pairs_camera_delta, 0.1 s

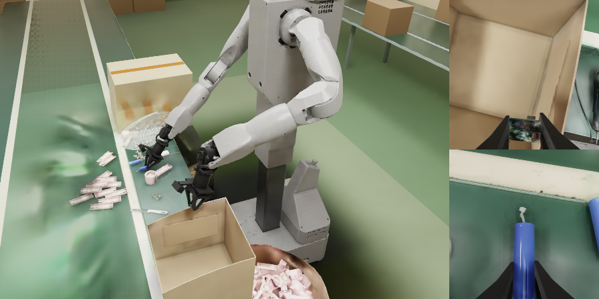R -418 89 2143, -54 82 20, -49 -50 72, 19. L -117 208 1461, -30 88 36, -55 -47 70, 27. Base. Camera 1307, 0 -83 -56

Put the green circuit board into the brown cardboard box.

R: position x=+0 y=+1 z=-1 grip=-19 | L: position x=+0 y=+12 z=-16 rotation rx=-1.3 ry=-3.0 rz=+1.8 grip=-27 | base forward=+0 left=+0 turn_left=+0.0
